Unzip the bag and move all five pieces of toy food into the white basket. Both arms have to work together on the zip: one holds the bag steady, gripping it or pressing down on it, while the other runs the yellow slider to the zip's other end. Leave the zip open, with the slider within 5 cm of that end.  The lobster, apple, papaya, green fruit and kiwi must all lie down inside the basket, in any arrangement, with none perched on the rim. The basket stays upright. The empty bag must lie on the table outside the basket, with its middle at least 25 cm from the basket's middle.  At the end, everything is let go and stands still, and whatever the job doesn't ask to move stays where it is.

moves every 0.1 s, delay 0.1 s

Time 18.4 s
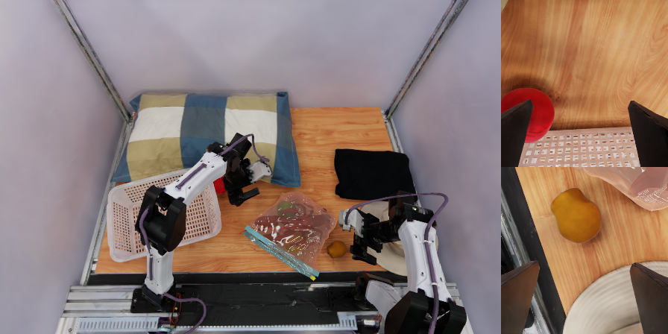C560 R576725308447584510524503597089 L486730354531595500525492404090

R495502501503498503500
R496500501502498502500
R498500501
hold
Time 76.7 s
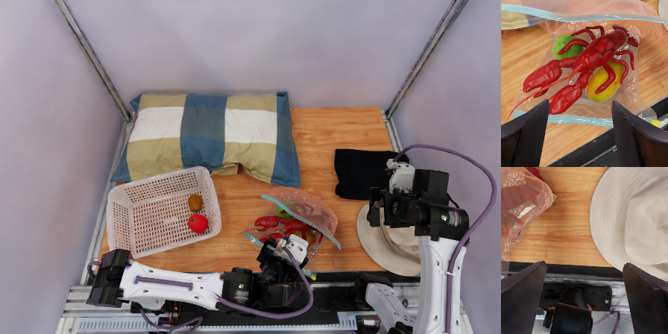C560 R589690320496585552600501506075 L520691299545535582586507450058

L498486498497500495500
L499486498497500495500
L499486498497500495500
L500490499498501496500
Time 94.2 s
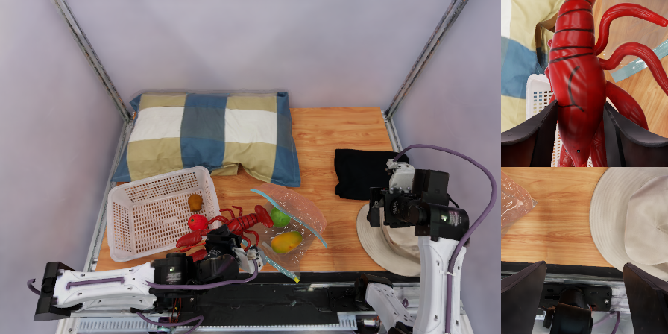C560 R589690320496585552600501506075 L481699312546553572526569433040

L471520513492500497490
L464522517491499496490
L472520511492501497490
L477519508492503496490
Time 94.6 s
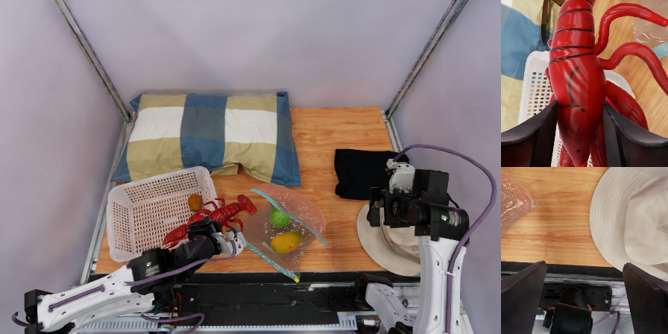C560 R589690320496585552600501506075 L469699319543551575539564434040

L479521508491505496490
L473526513490503495490
L480522508492504495490
L486520506492508493490
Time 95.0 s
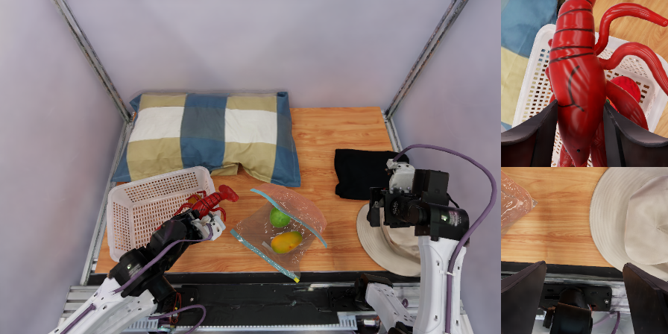C560 R589690320496585552600501506075 L455699325538550578552558437040

L490519506491510492490
L481518512491507489490
L489517508492508491490
L496517508493511489490
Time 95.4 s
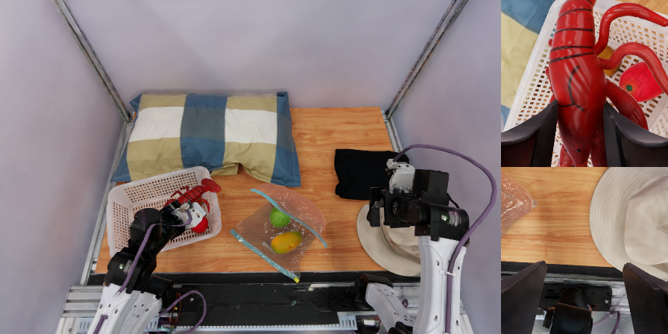C560 R589690320496585552600501506075 L443701330534552579561551440040

L497514510494512487490
L487512515495508485490
L482516517496506486490
L487517517499508486490
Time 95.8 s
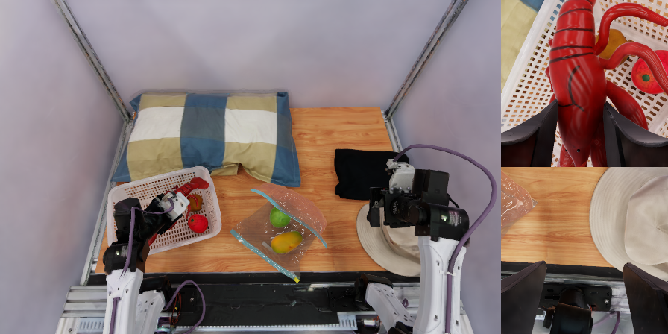C560 R589690320496585552600501506075 L434707334535556575568540438040

L497510513503510488490
L503516509505510490490
L508523504505510492490
L510527500504510493490
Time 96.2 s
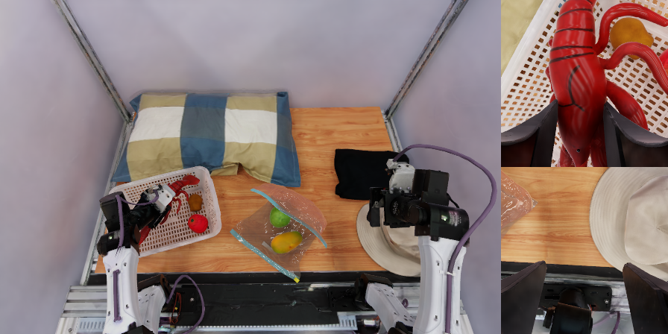C560 R589690320496585552600501506075 L427713339538555574571534438040

L509530497501508493490
L511525497502508493490
L512523496502508494490
L513520495502508494490
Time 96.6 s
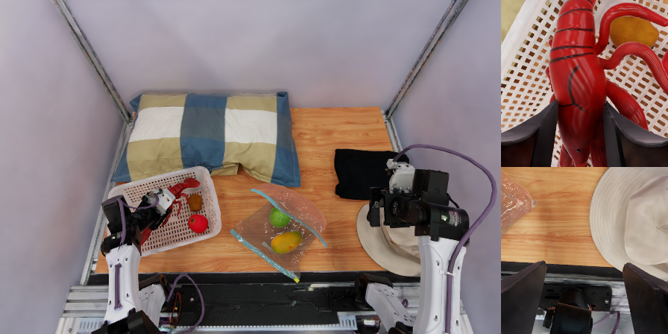C560 R589690320496585552600501506075 L425720340540554574571533438040

L513515495502507494490
L513516494501507494490
L513517492500506493490
L513519492499506493490
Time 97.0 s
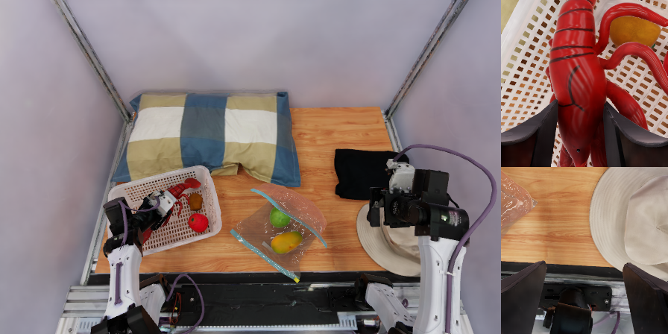C560 R589690320496585552600501506075 L425722341541552575570535437040

L513520491498506493490
L512519490498506493490
L512519490498505494490
L512517489498505494490
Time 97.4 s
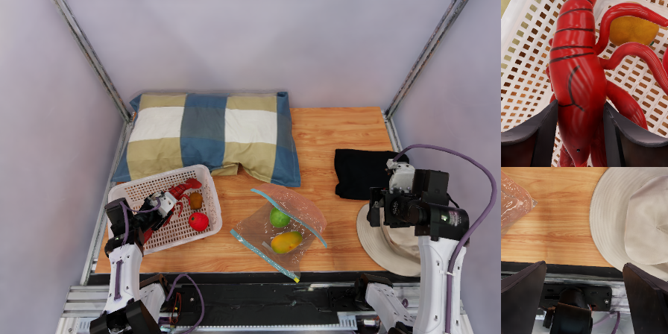C560 R589690320496585552600501506075 L426724342542552575569535437040

L512515489498505494490
L512514489497505494515
L512514489497505494515
L512513489497505494514
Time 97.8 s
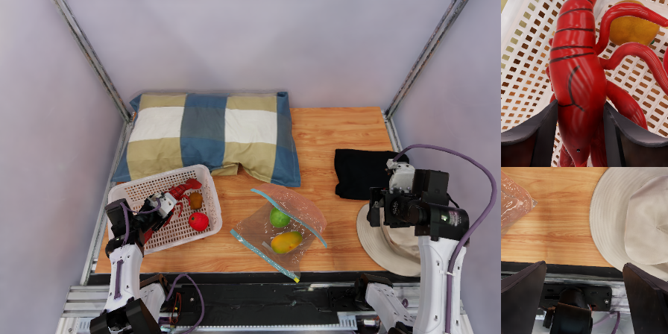C560 R589690320496585552600501506075 L426725342542551575569536437046

L512513489498505494500
L512510490498505494500
L511505493499504495500
L509499497501504496500
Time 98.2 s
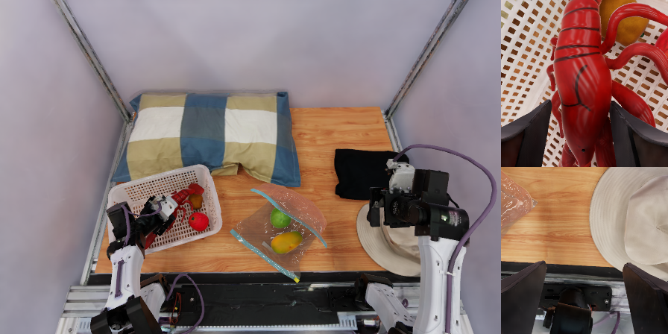C560 R589690320496585552600501506075 L427728340544552573569532435054

L507499498500503497500
L504499499
hold
hold
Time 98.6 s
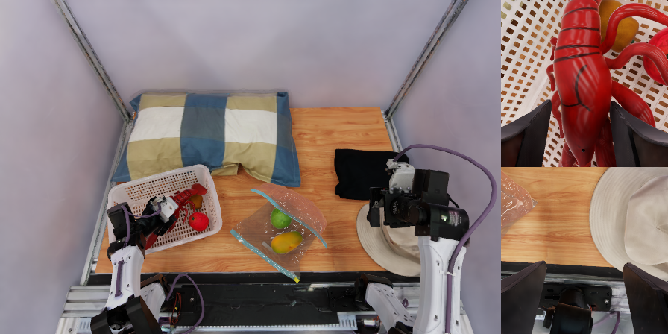C560 R589690320496585552600501506075 L429728339548550572568531433054

hold
hold
hold
hold
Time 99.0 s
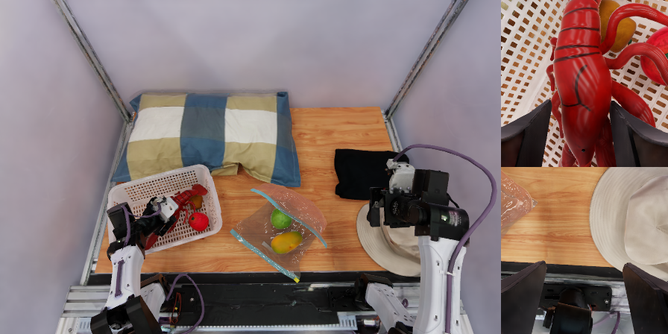C560 R589690320496585552600501506075 L429728339548551571568530433054

L499498501
L499498501
L498498502
L498498502
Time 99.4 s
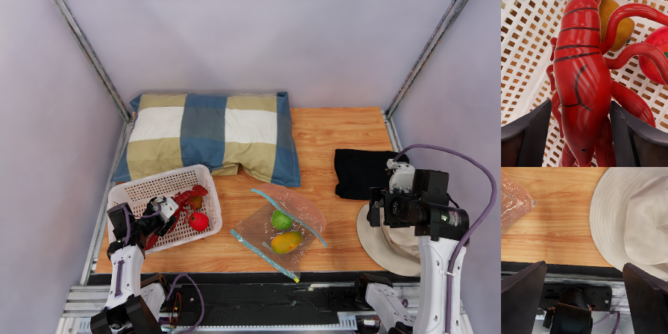C560 R589690320496585552600501506075 L429729339549551571568529433054

L498498502
L498498502
R494498497500499500500 L498497500501499501505
R489497494501497500500 L498497499501499501505
R476493488501493500505 L496496496501499501506
R466490482502491501505 L495495493
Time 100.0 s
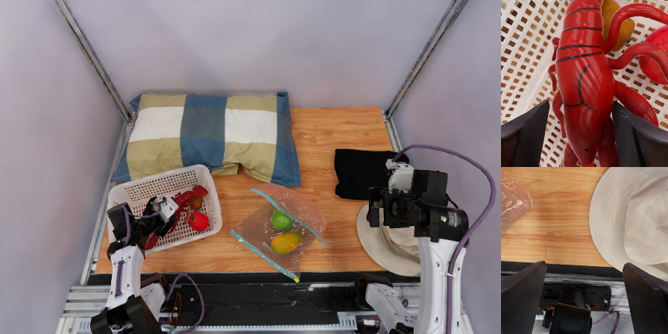C560 R588690319496585553600500507076 L429728339548551571568530433058

R469492481500493501500 L496495492
R469490479500494502500 L498492491
R470489479500495502500 L500488490
R465487478501494501500 L499484489
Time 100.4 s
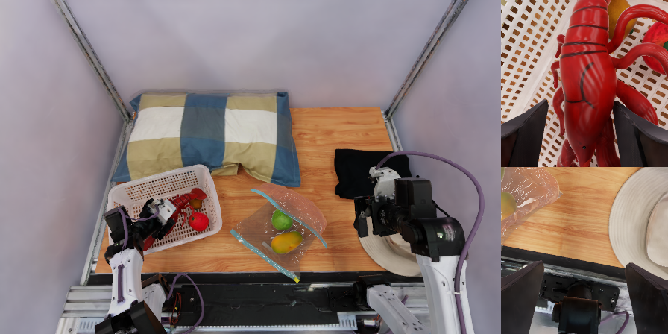C560 R576687314488584553598500521080 L427728336545552572569530435060

R474490482501496501500 L501486491501503498500
R476490482501498501500 L501483489500503498509
R477491483501499500500 L502480487500503497509
R468488480502495499500 L501474485500503497506
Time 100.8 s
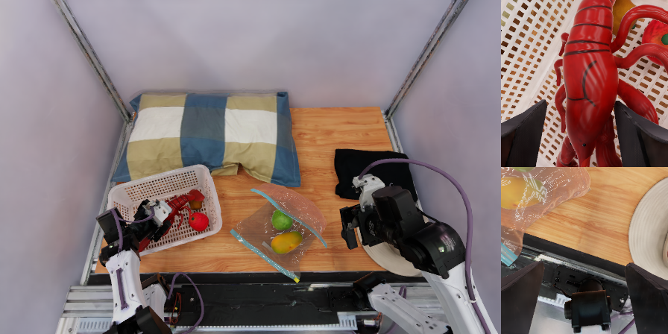C560 R565684308480582553594501534080 L424724334545552573570531435066

R478490485 L503479488500503498500
R480492489502501498500 L508480487497503496514
R479494490502500497500 L511482485494503494515
R470492486504494497500 L510480483492501493511
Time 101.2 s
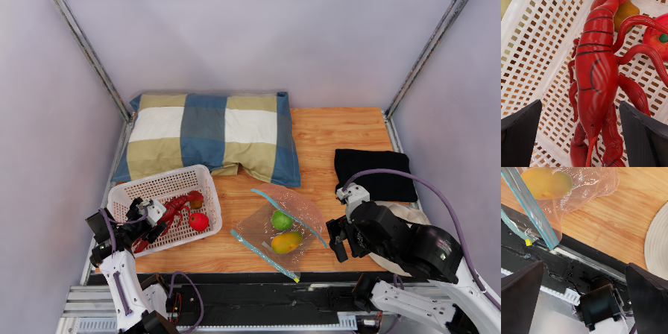C560 R555681301473581551589501545080 L423716332544552573569532436077

R466492485504491497500 L514481482489498492500
R466492487505491496500 L519486481485497490500
R470492489505492496500 L521491482483496489500
R468494489506489495500 L523493482479493488500
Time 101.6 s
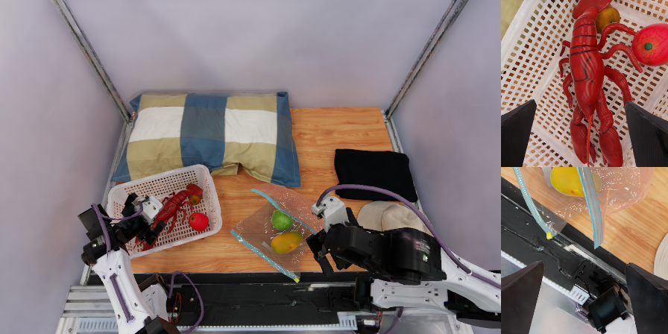C560 R542680295467582548580497560080 L425708329546553571571526435083

R467496489506486494500 L523495482475490488500
R475495493505489495500 L518498484477491490500
R472495494505486495500 L517497484475488490500
R469496494506482494500 L517497482473486489500
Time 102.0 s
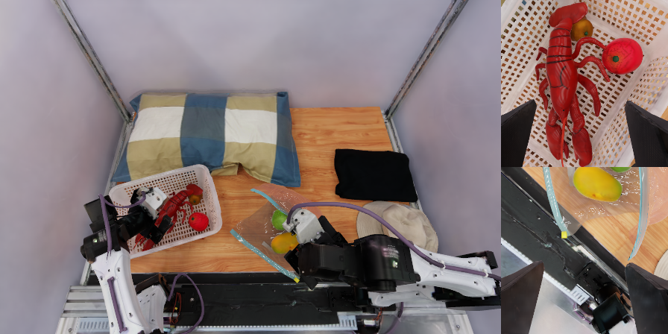C560 R532680290467583545570491570080 L432703327549559565574510434083

R465500492506477492500 L522495482470486488500
R463503490505474490500 L524493481469486487500
R467506493503473489500 L523493481468484488500
R470507493502472489500 L522493480467484488500
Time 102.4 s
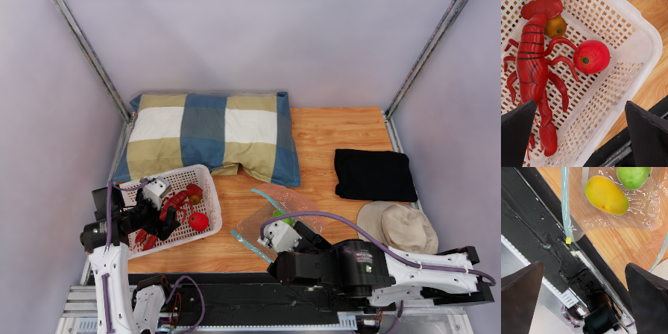C560 R523682287466585541555482582080 L439699324552566555579488440083

R475509494501471489500 L520494480469485490500
R477510495500471488500 L518494481472485491500
R480512497499471488500 L513497483477488494500
R482514499498471488500 L510499486481490496500
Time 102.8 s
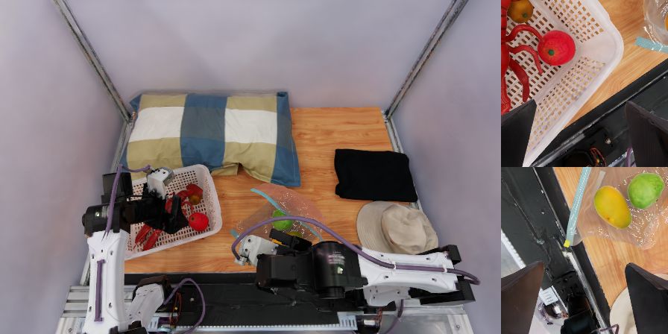C560 R516686285468589533529476593080 L446696321555572543582465454083

R487517502497472487500 L505500489487493498500
R490519504496472487500 L502502492491495500500
R493521505496472486500 L500503493494496501500
R494523506495471486500 L499503494495497501500
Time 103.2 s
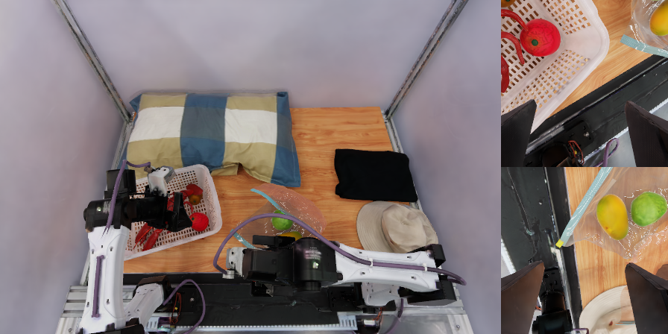C560 R512691286473593523503477597080 L448695319556574539582457463083

R498526507494471486500 L499503495496498502500
R501529508493471485500 L499503495496499502500
R507533510492472484500 L499503496497499502500
R510534511491472483500 L499502497
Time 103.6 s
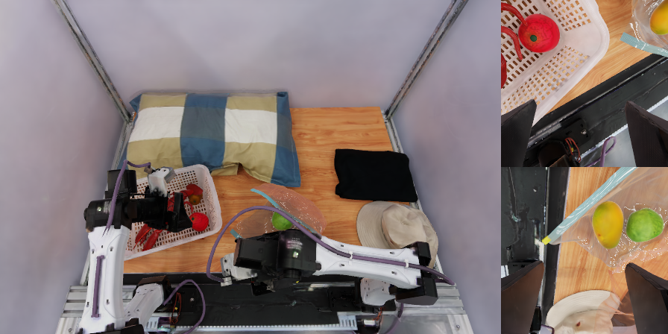C560 R511698289481597514477482596080 L448696318555575537583457465083

R513534511491473484500
R513530509491475486500
R513526506492478488500
R509518502493484491500
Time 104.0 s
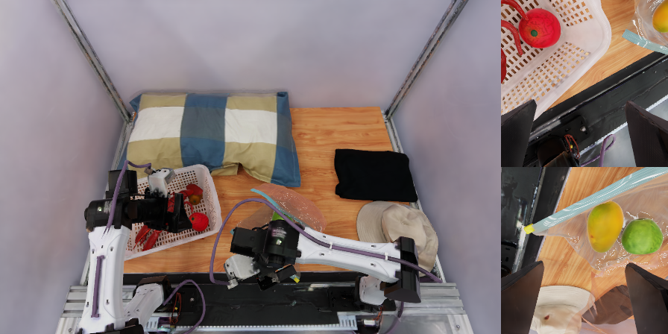C560 R514707294493600505455492589080 L447696317553576537584457466083

R508516501494487492500
R508515501494489492500
R510515501494490492500
R511515501494491492500
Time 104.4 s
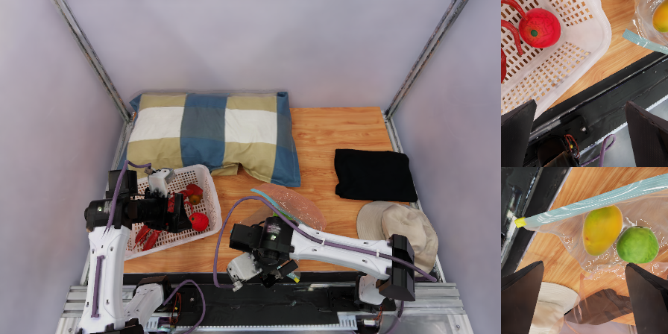C560 R515710296498600502445497584080 L447696317553576537584457466083

R511513500494492492500
R510513499494492492500
R510513499494493492500
R510512498494494493500
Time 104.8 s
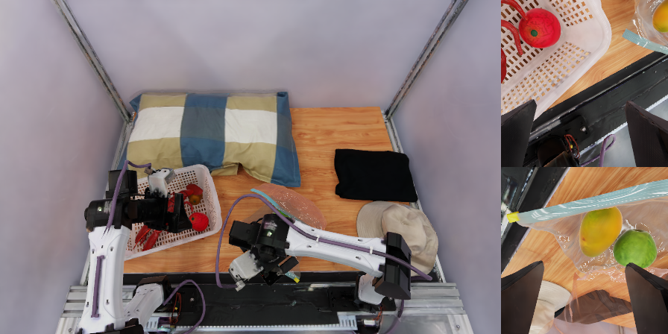C560 R516713298501600500440501580080 L447696317553576537584457466083

R510509497495495494500
R509507495496497495500
R508505494496498495500
R508505494496499495500
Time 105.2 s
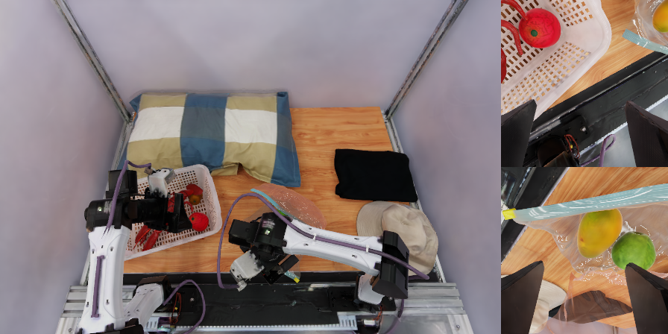C560 R517714298503600499437503578080 L447696317553576537584457466083

R508505494496499496500
R507505495496499496500
R507503496497499496500
R505501497498499497500
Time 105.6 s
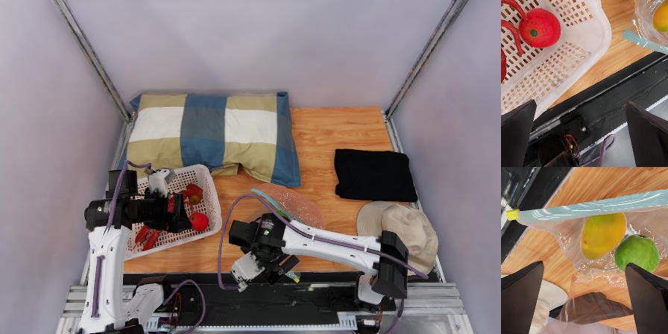C560 R517716298505600497436506577080 L447696317553576537584457466083

R504500499
R502499499
hold
hold
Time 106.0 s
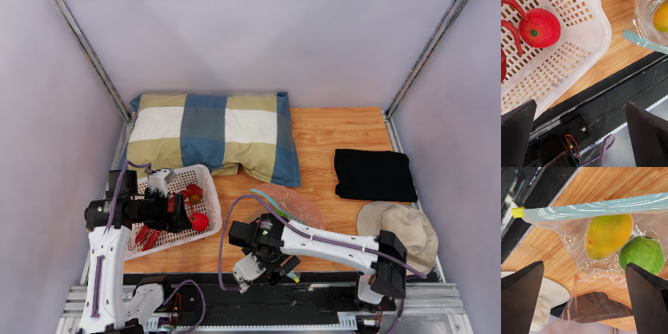C560 R518716297507600495436508576080 L447696317553576537584457466083

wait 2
R501504505
R502508510
R505518519
R504525525
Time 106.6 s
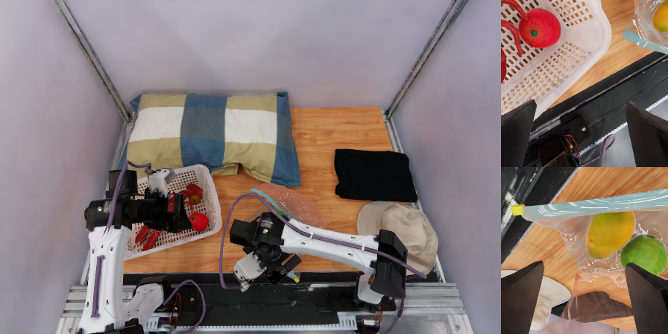C560 R520717298509599495437510577080 L447696317553576537584457466083

R503530529
R500531531502498503500
R497531526502498504500
R495530521503498504500
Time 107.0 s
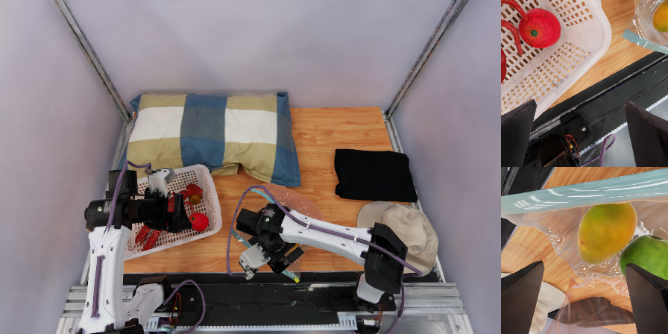C560 R524725305510599493438512578080 L447696317553576537584457466083

R493528513503497504500
R492526508503497504500
R492519507503498503500
R493516506503499503500
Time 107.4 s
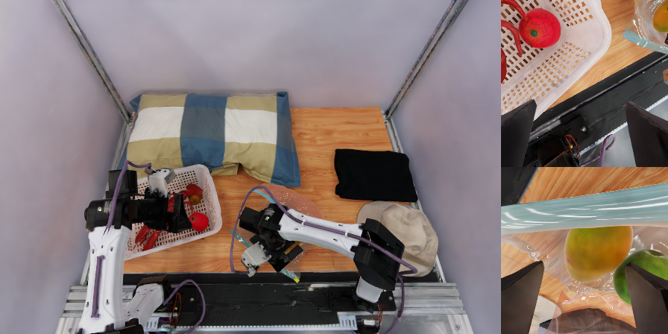C560 R524733308510599493437512577080 L447696317553576537584457466083

R493514506503499503500
R495514505503499502500
R496514504503499502500
R495512505503500502500
